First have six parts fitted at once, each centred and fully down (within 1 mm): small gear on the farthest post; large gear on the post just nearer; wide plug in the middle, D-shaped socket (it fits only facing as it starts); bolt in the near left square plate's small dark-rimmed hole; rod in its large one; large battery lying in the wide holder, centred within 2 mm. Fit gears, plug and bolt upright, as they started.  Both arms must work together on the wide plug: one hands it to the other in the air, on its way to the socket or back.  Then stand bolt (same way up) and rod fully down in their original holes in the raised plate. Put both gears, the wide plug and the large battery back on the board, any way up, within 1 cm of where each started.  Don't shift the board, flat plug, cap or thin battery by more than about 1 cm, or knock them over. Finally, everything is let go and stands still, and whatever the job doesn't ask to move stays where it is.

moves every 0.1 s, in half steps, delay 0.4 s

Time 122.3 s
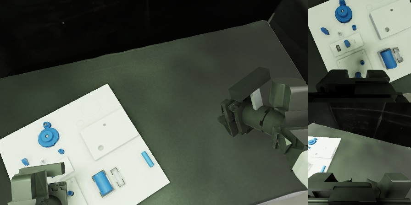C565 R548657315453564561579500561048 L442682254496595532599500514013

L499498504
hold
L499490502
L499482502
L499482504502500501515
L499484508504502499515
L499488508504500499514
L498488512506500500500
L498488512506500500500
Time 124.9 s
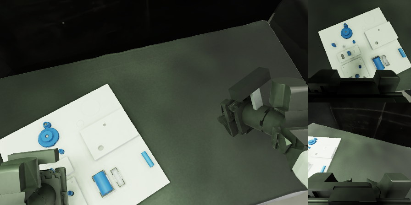C565 R548657315453564561579500561048 L442669261495592539599500512036

L504516512
L505522510498504499500
L504526506494504498500
L506528502494504498500
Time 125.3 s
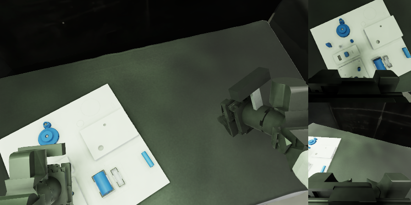C565 R548657315453564561579500561048 L443673263496594535599500511035

L504522501
L504518499
L504516495
L504516495
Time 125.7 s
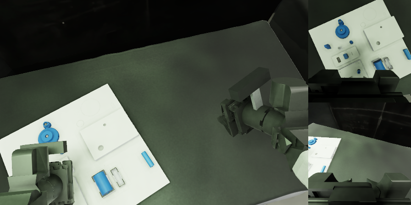C565 R548657315453564561579500561048 L443674265496594535599500511035

L504516495
L504516495
L505514493
L505512493
L505510491
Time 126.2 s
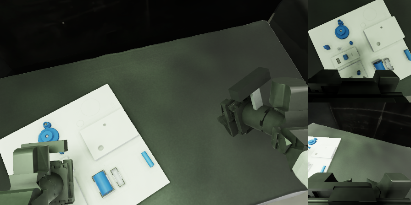C565 R548657315453564561579500561048 L443675266496594535599500510035

L505510491
L505508491
L504504495
hold
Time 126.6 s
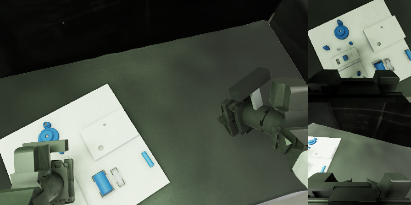C565 R548657315453564561579500561048 L443676266496594535600500510035

hold
hold
hold
L499510502
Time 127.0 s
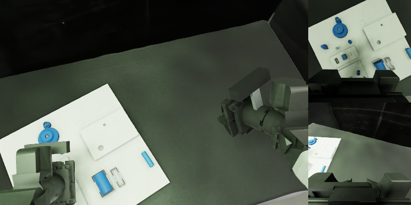C565 R548657315453564561579500561048 L443677265497594534600500509035

L499516504
L499520502
L498520499
L497512501
L497512501
L499512504
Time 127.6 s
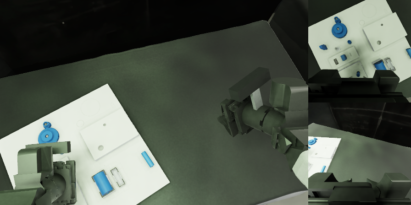C565 R548657315453564561579500561048 L444679266497594534600500509035

L497516503
L497512501
L498506499
hold
